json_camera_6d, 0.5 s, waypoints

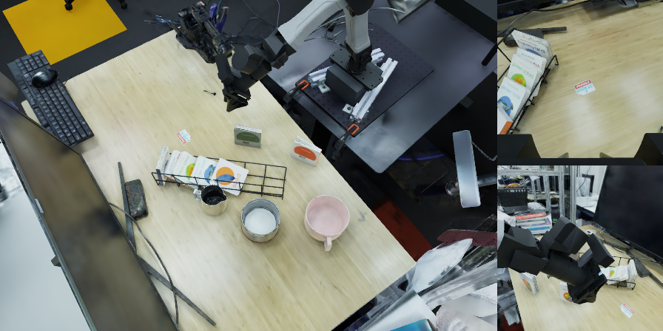R -62 -192 1337, -72 47 51, -24 -86 46, 36. Camera 1245, 0 -45 -89
{"arm": {"position": [-0.062, -0.192, 1.337], "rotation": [-0.654, -0.206, -0.728, -0.240, -0.856, 0.458], "gripper": 0.036}}

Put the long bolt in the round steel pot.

{"arm": {"position": [-0.095, -0.263, 1.468], "rotation": [-0.698, -0.391, -0.600, 0.108, -0.886, 0.451], "gripper": 0.036}}
